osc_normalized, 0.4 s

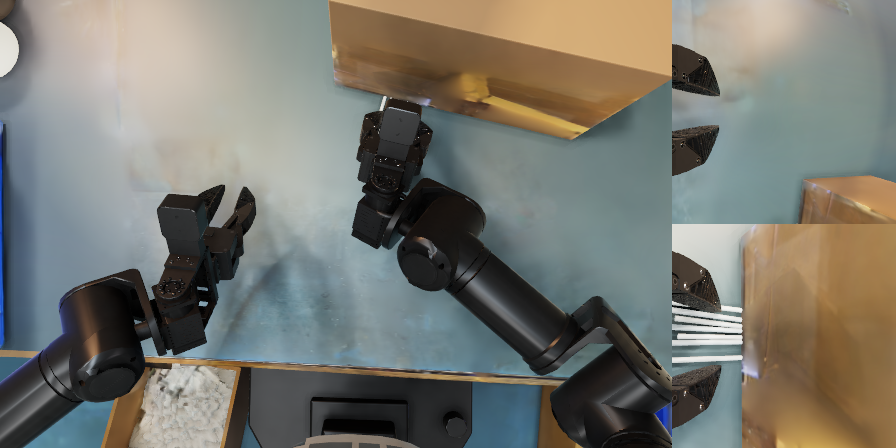R 522 -61 16, 68 -16 -72, -23 -97 0, 54. L 388 203 79, 69 -5 -72, -8 -100 0, 29. Camera 298 -3 871, 5 5 -100, 2 -100 -5

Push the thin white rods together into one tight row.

[-0.007, 0.033, -0.013, 0.001, 0.008, 0.002, -0.72, 0.000, 0.000, 0.000, 0.000, 0.000, 0.000, 0.35]
